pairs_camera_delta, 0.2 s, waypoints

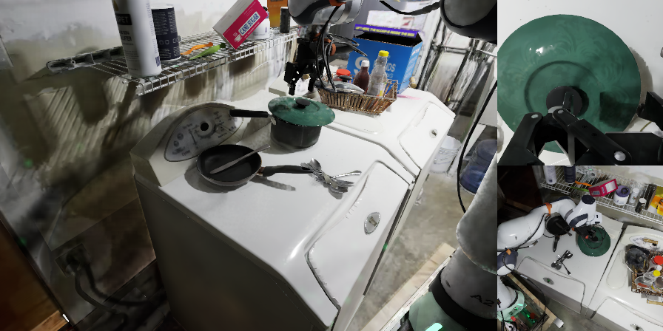R 170 -237 935, -6 81 59, -84 28 -47, 79. Camera 548, 2 -81 -58

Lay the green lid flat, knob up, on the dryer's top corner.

position x=+13 y=-16 z=+24 rotation rx=-0.3 ry=+0.5 rz=-2.1 grip=-1
